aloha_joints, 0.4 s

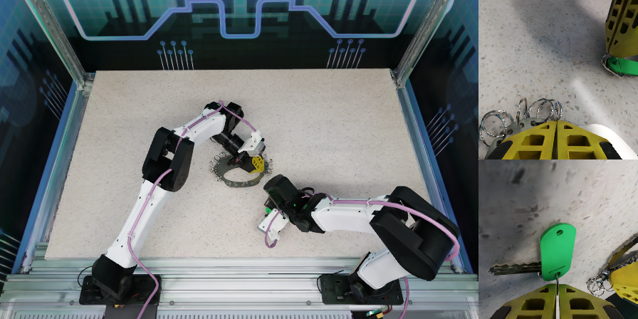R joints 48 86 30 -1 18 -107, 251 -110 26, 57 17 -80, 38 82 44, 3. L joints -29 157 129 -68 61 89, 352 -61 19, -49 -72 -49, -86 49 13, 2. Camera -159 -2 953, 50 1 -86, 0 -100 -1
[-0.513, 2.736, 2.246, -1.194, 1.069, 1.549, 0.02, 0.830, 1.501, 0.523, -0.021, 0.322, -1.867, 0.03]

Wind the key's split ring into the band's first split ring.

[-0.513, 2.735, 2.245, -1.193, 1.069, 1.549, 0.00, 0.850, 1.442, 0.546, 0.094, 0.289, -1.852, 0.00]
